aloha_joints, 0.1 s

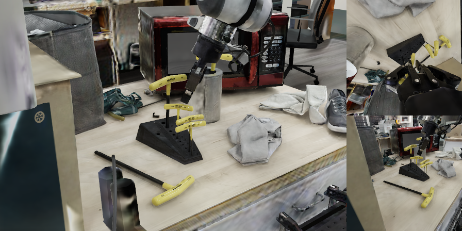R joints 12 -4 -3 -137 33 142 -61, 521 135 142, 16 37 -92, -70 70 15, 20. Camera -276 772 533, 74 -55 -40, -60 -80 0
[0.201, -0.063, -0.047, -2.391, 0.583, 2.477, -1.062, 0.23]

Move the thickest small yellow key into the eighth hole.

[0.205, -0.052, -0.040, -2.415, 0.606, 2.512, -1.079, 0.23]
